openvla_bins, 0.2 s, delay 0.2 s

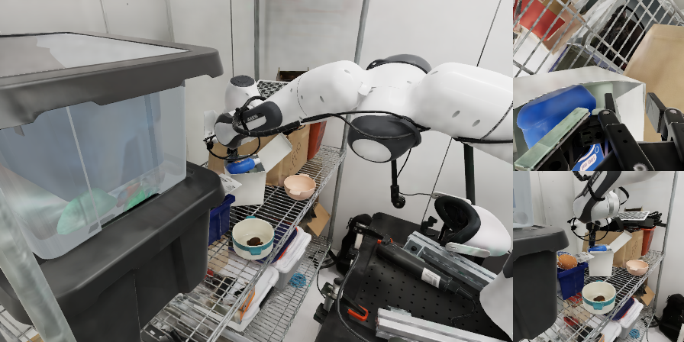R -98 -55 1111, -17 58 80, -14 -82 56, 36. Camera 650, 0 -87 -49

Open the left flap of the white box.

131 117 130 128 124 130 105
